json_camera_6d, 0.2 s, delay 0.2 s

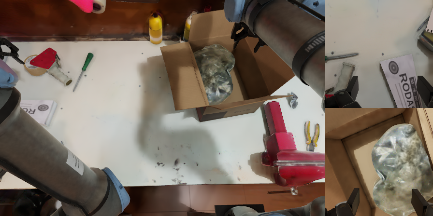R 305 -222 770, -5 46 89, -98 -20 5, 71. L -532 -128 756, 28 49 83, -37 85 -37, 81. Camera 908, 2 -44 -90
{"right": {"position": [0.305, -0.222, 0.770], "rotation": [-0.205, 0.865, -0.457, -0.978, -0.203, 0.053], "gripper": 0.071}, "left": {"position": [-0.532, -0.128, 0.756], "rotation": [0.887, 0.198, -0.418, -0.366, 0.852, -0.374], "gripper": 0.081}}

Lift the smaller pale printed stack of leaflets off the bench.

{"right": {"position": [0.295, -0.225, 0.745], "rotation": [-0.014, 0.867, -0.499, -1.000, -0.020, -0.007], "gripper": 0.088}, "left": {"position": [-0.641, -0.099, 0.788], "rotation": [0.922, -0.056, -0.383, -0.125, 0.893, -0.432], "gripper": 0.087}}
